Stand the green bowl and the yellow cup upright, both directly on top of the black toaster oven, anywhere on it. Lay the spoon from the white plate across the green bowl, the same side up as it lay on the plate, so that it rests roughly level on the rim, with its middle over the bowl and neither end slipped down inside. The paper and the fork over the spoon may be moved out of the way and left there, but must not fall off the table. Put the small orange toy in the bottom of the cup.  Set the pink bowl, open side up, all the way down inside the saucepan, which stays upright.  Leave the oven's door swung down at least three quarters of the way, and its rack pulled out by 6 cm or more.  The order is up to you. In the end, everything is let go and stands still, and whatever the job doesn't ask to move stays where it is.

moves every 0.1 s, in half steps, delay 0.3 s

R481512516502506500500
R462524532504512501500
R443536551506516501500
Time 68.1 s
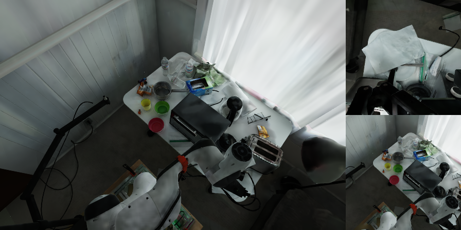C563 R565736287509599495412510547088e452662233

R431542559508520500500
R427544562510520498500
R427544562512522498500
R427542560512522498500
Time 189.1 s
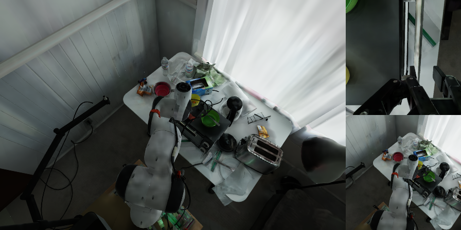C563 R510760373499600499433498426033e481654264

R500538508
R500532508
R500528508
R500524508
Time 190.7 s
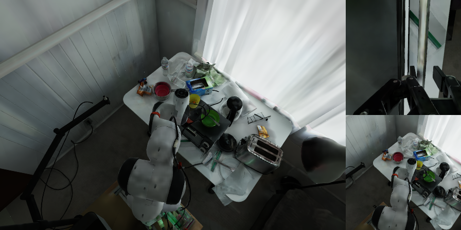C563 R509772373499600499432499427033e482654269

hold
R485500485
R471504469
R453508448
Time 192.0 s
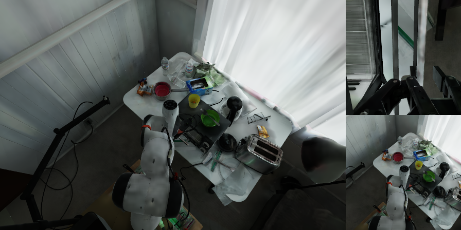C563 R494780359499600498432498427033e480654258

R457558441
R461562449
R466564456
R472564463
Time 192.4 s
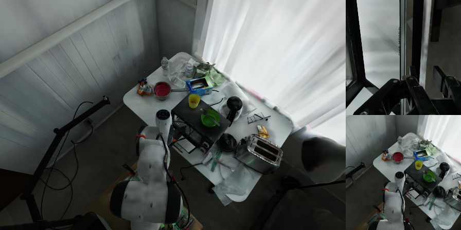C563 R485788349499600498432498427033e479654254

R476564470
R479564478
R479558480
R479552480
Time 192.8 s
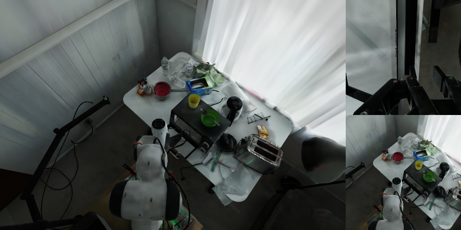C563 R480798342500600499432499426033e478654256

R485508485500502498500
R490464490
R504436511504508489500
R518424527506514478500
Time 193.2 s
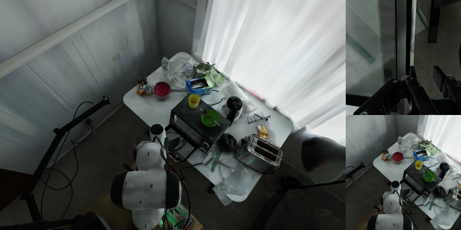C563 R477806339500600500432500427033e478654262

R536438546510520467500
R551460557512524459500
R560482563513526456500
R563494567513528454500
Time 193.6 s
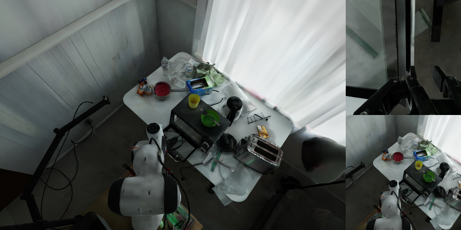C563 R476800342505600503430506429033e476654258

R560502575513528456500
R559506580516528458500
R558506584518528459500
R559506588520528459500
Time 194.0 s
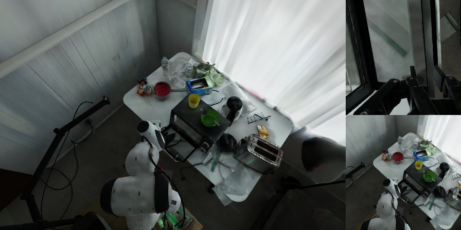C563 R483796351528595511426529439033e471654260

R557504590523528461500
R556502593524528460500
R553502589525526462500
R548504582524522467500
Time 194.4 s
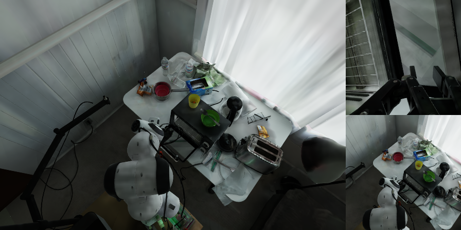C563 R491796362549586517428550453033e472655272

R539504570521518471500
R527502550514514481500
R523498542510512482500
R524492536510510482500
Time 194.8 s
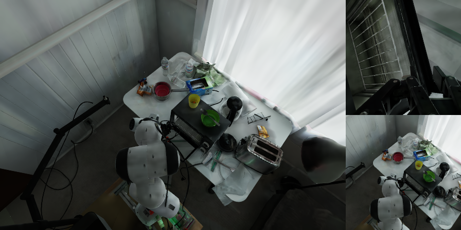C563 R497797373565573522434568468033e478658286

R523488534510508482500
R523490530509508484500
R522490528509508484500
R524490526509508486500
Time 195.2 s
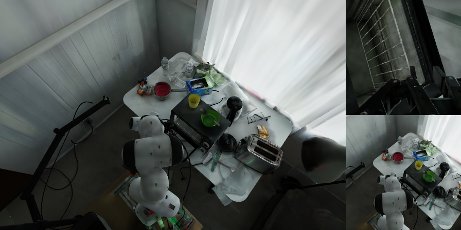C563 R500798378571567523438574475033e481661294

R524490526507508486500
R523490522507506486500
R520490518504506489500
R517490513502504491500
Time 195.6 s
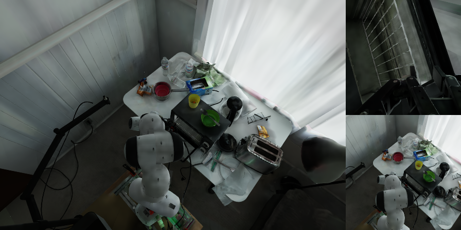C563 R501798381574562524441578480033e482663297

R514490509500504492500
R516488507500504492500
R515486505500504492500
R515486505500504492500
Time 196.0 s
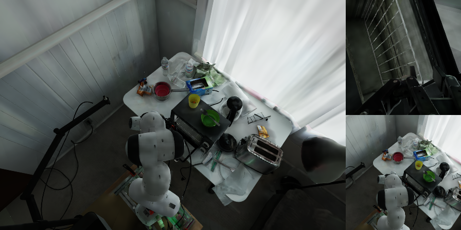C563 R502798383576561525442580482033e483664300

R511490506501502494500
R507494503
hold
hold
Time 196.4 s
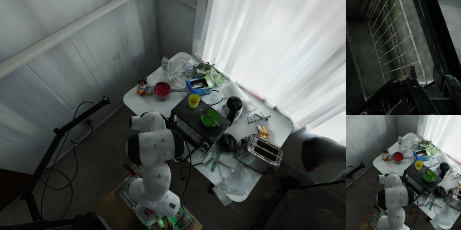C563 R503797383577558524444581483033e483665300

hold
hold
hold
R513510505
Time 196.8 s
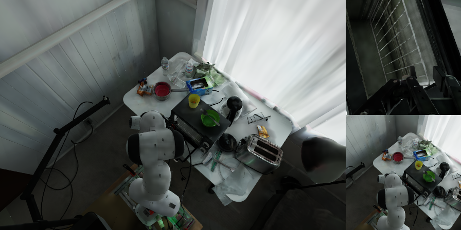C563 R504797384578557524445582483033e483665301

R524516507
R531524510
R529526510
R524524509
R520522508
R518518507
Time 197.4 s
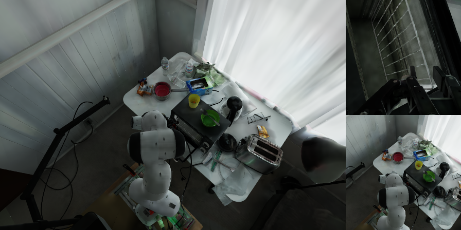C563 R507798385579556524446583483033e484666302

R515518505
R515518505
R515516505
R511514504
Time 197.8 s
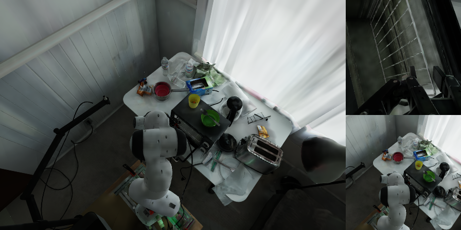C563 R510800386579556524447583482033e486667304

R509510502
R504508501501502506500
R502506500
R502506500
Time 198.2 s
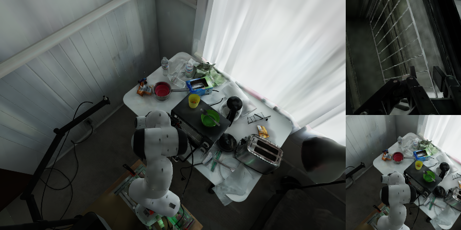C563 R512802386579556524447583482033e486668305

R502506500
R500506500501500506467
R498506500501500504467
R498504500501500504470
R498500500500500502479
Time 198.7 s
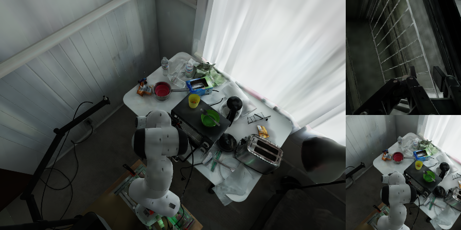C563 R512802386579556524446583483031e487668306

R498500500500500502479
R498500500500500500479
hold
hold
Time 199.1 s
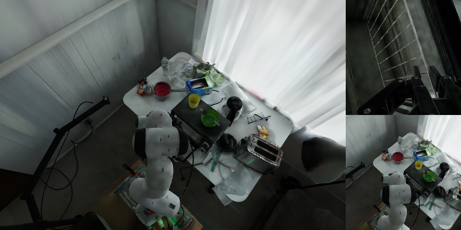C563 R512803386579557524445582483021e487668305

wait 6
R485500485
R469500470
R453500452
R440500439
R435500432
R438500435
R443500442
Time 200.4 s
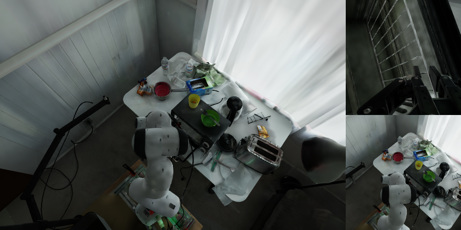C563 R510803384579557524445582484021e487668305

R458500456
R464500463
R466500466
R467500468
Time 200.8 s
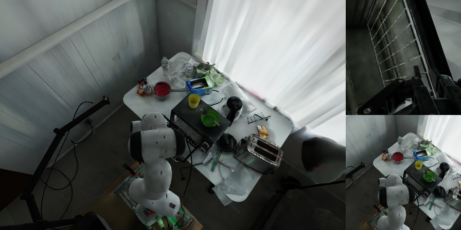C563 R504803378579557524445582484021e484666303

R466500466
R466500466
R467500468
R469500470
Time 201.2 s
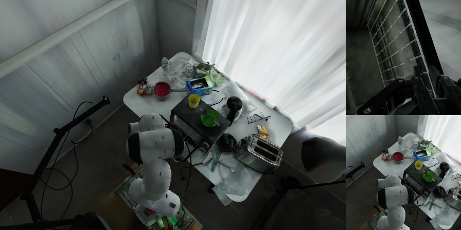C563 R502803375579557524446582484021e483665302

R472500473
R477500478
R479500480
R482500481
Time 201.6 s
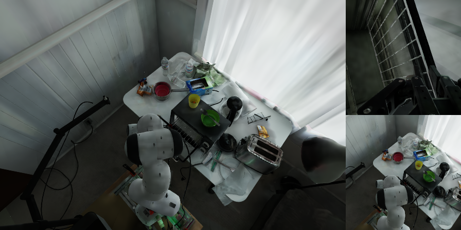C563 R500803373579557524445582484021e482665301

R482500481
R482500481
R485500485
R488500490
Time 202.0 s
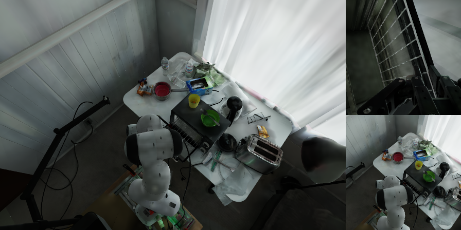C563 R499803372579557524445582484021e481665301

R495498497500500502514
R500498502500500502514
R503500505500500502514
R509496504500500498507
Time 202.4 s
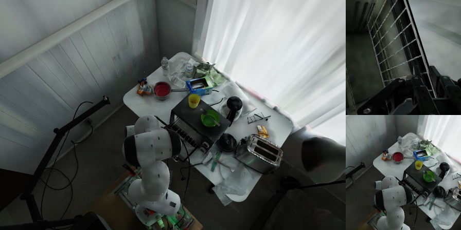C563 R497803370579557524445582483021e480664300

R515494505
R515492505
R513494503
R511494504
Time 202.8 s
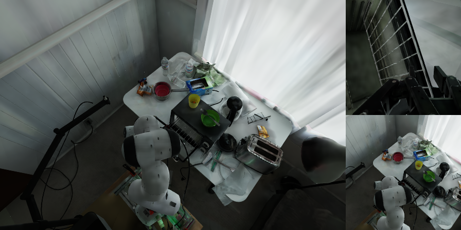C563 R495803370577558524444581483035e479664300

R507494503
R504494501
R504496501
R504496501
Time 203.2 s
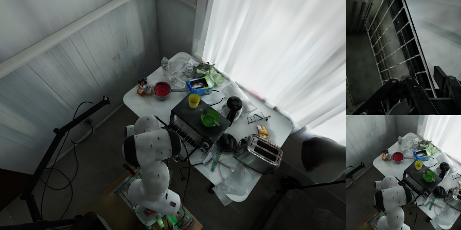C563 R496803370578558524444581484035e480664300

hold
hold
hold
hold
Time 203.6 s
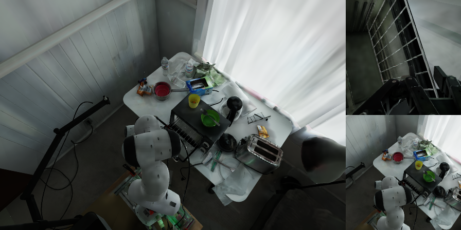C563 R497803370578558524445582483035e479664299

hold
R481488496
R461474490
R448456484499500504500
R442440477498502509500
R450426478495502517516
R461418479493500526516
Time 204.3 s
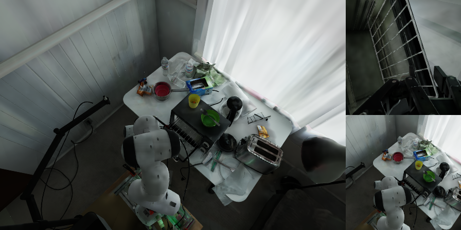C563 R495801370578558524445582483035e478663298

R472414481493500534526
R482410481494500538517
R488412482494500538522
R489412484494498540513
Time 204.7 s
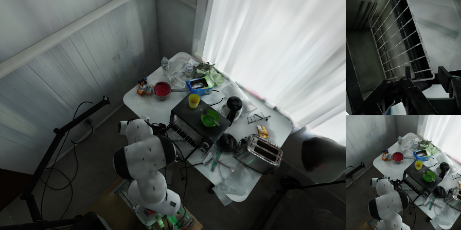C563 R487792369574565521439576480050e474658287

R485416485494498540524
R481418488494498542516
R482446490498498529512
R484474491500498520507
